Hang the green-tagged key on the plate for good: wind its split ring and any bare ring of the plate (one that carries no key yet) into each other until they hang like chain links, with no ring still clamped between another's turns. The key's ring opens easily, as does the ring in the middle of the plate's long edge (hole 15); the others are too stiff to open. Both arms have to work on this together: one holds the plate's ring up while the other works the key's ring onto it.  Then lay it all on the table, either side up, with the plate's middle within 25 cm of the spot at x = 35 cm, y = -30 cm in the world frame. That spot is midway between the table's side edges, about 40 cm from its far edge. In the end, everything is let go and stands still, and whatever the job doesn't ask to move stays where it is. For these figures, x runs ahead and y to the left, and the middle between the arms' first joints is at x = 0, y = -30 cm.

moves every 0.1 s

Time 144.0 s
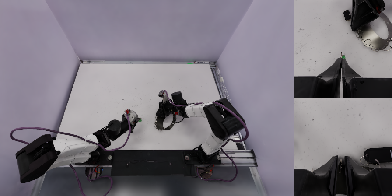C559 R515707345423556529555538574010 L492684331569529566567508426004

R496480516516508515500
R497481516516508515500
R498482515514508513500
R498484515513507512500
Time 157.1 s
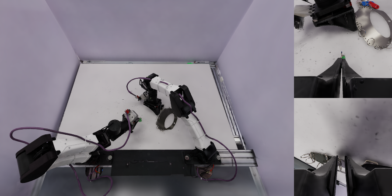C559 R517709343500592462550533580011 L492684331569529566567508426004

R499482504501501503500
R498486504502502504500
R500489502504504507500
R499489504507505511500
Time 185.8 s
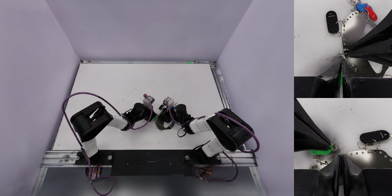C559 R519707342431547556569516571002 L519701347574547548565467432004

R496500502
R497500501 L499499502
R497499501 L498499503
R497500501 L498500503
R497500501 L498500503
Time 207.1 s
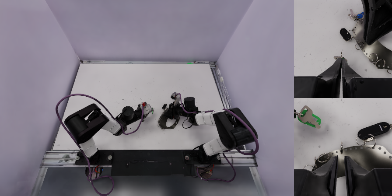C559 R527705343424550542563541565010 L513689347583522552547524415004

R498499504502501500500
R495500505
R492501505
R492504504
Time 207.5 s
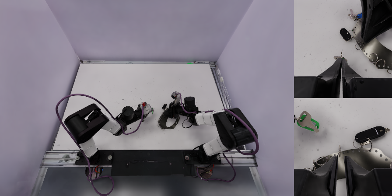C559 R527704345425549545565540565010 L513689347583522552547524415004

R492506502
R492507500
R493505500
R494504500
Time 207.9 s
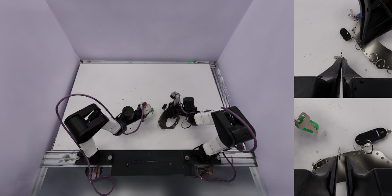C559 R526705345425549545565540565010 L513689347583522552547524415004

R495504500
R495504499
R495504498
R495504498
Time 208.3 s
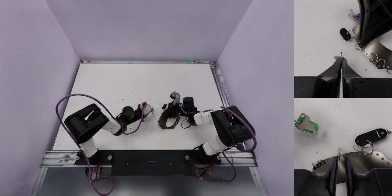C559 R526705345425549545565540565010 L513689347583522552547524415004

R496503499
R498501500
hold
hold
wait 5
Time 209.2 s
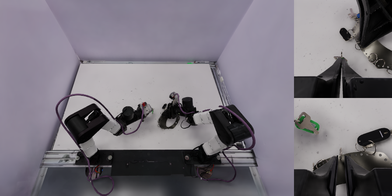C559 R525706345425549544564540565010 L512689347583522551547524415004

R500500501500499500490
R500500500500499500490
R500500500500499500495
hold
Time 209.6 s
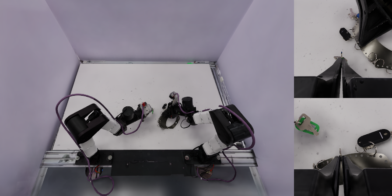C559 R525706345425549544564540565002 L512689347583522551547524415004

hold
hold
hold
hold
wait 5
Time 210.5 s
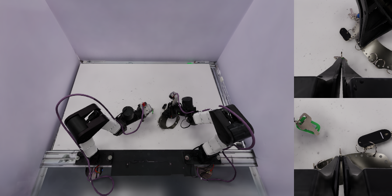C559 R525706345424549544564540566002 L512689347583522551547524415004

hold
L499502500506500504497
L497504500511501508497
L496505500517502511497
L497502499521504513497
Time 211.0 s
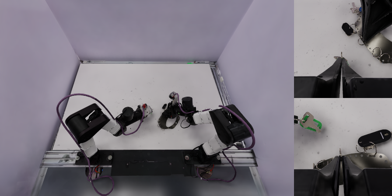C559 R525706345424549543564540566002 L511692347581525553545530416004

L499499500523505513497
L500496500525506513497
L502496498525506514497
L502497497525507514497
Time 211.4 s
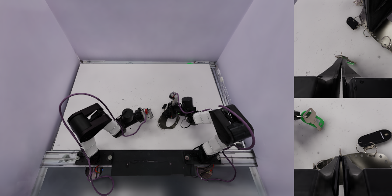C559 R525706345424549543564540566002 L509694347579526555536552423004

L502498497525507514497
L502498498525507514497
L502499497525507514497
L502500496524507515497
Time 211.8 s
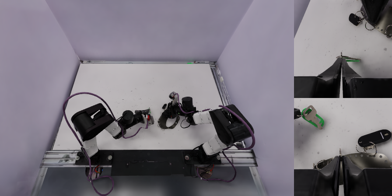C559 R525706345424549543564540566002 L508695347579525556525571434004

L503501496524507515497
L503501496523507515497
L503502496523507515497
L503503495523507515497
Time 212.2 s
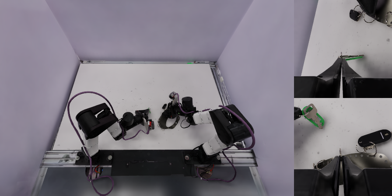C559 R525706345424549543564540566002 L508697347578524557511585448004

L509502494517506511497
L515501493512505507497
L520497494508503503497
L523493496506502501497
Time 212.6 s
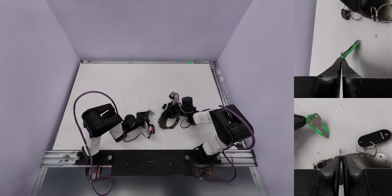C559 R525706345424549543564540566002 L510701344578527556501589455004

L525490500505501499497
L524491501504501499497
L522496500503501502497
L521499499501501504497
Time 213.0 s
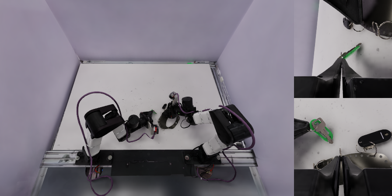C559 R525706345424549543564540566002 L515700345578526556501590456004

L521500498500501505497
L520500498499502505497
L518500498499502506497
L517499498498502506497
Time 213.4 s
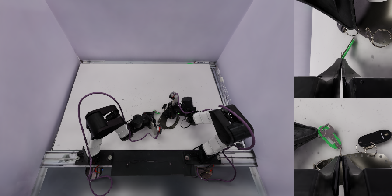C559 R525706345424549543564540566002 L518703345576532557496589454004

L518498497498502506497
L519496495497503506497
L518496493497504506497
L520495491496505505497
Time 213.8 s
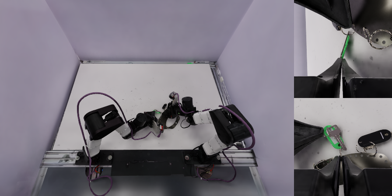C559 R525706345424549543564540566002 L518705347571540558491587451004

L520495490496506505497
L521497489496507505497
L520498487495507505497
L520499486494508505497
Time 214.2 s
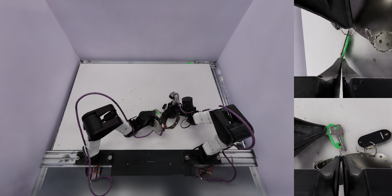C559 R525706345424549543564540566002 L519705348567545559488585449004

L519498484494509504497
L519498483495509502497
L519498482496509501497
L519498482496509500497
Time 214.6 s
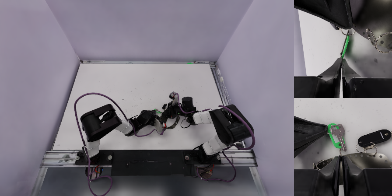C559 R525706345424549543564540566002 L519705349565548558485584447004

L518498482496509500497
L518497482496509500497
L518498482497509499497
L517498483497509498497
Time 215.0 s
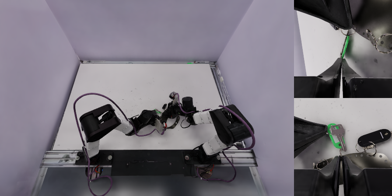C559 R525706345424549543564541566002 L519705348564550558484583447004

L516498484497509497497
L516498484497509497497
L516498484497509497497
L516498484497509497497
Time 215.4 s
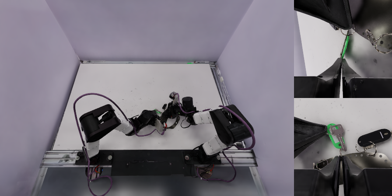C559 R525706345424549543564541565002 L519705348564550558483583447004

L516498485497509497497
L515499485497509497497
L515499485497509497497
L515499486498509497497
L515499485498509497497
L516498486498509497497
L515499486498509497497
L515498486498509497497
L515498486498509497497
L515499486498509497497
L500500500500500500497
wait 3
L497498502499505498497
L494497506497510496497
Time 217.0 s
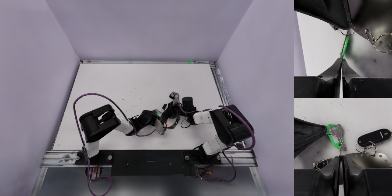C559 R525706345424549543564541565002 L519705348565551557483583446004

L490494507498510496497
L486490508499508495497
L481486506504504494497
L476481507507501493497
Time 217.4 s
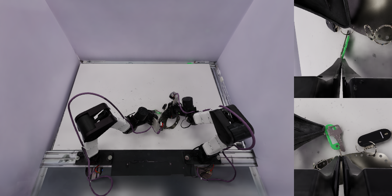C559 R525706345424549543564541566002 L519704346573550547481581444004

L471476507509498491497
L467473509510496491497
R501500502 L466473511511493491497
R501500502 L469469514513492489497
